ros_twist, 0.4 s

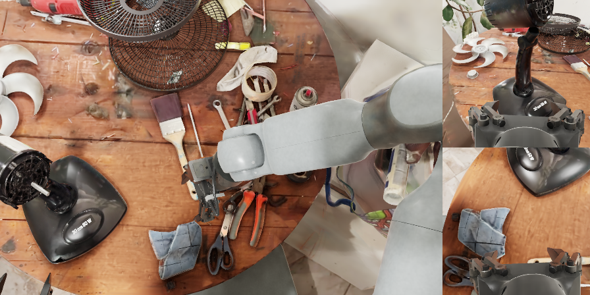R 369 -22 84, -4 40 -92, 100 6 -1, 89. L 291 322 202, 78 -24 -58, -27 -96 3, 89. Camera 162 -40 1202, 27 -8 -96, -28 -96 0

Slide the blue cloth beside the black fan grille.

right_twist: {linear: {x: -0.048, y: 0.004, z: -0.001}, angular: {x: 0.02, y: 0.00, z: 0.68}}
right_gripper: {position: 0.089}
left_twist: {linear: {x: 0.000, y: 0.000, z: 0.000}, angular: {x: 0.00, y: 0.00, z: 0.00}}
left_gripper: {position: 0.089}
